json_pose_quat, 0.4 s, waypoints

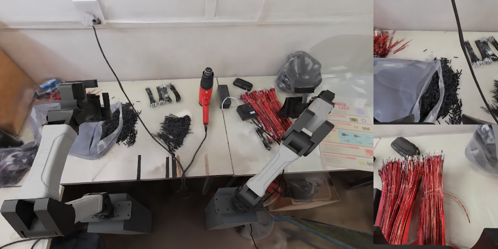R 412 -570 34, 67 29 -68, 18 -96 -23, 48. L 331 270 216, 71 0 -70, 1 -100 1, 74. Camera -109 -43 877, 50 -3 -87, -6 -100 1
{"right": {"position": [0.412, -0.570, 0.034], "rotation": [0.142, -0.916, -0.043, -0.373], "gripper": 0.048}, "left": {"position": [0.331, 0.270, 0.216], "rotation": [0.004, 0.923, 0.009, 0.386], "gripper": 0.074}}

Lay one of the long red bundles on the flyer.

{"right": {"rotation": [0.139, -0.918, -0.041, -0.370], "gripper": 0.004}, "left": {"position": [0.331, 0.270, 0.215], "rotation": [0.005, 0.923, 0.009, 0.384]}}
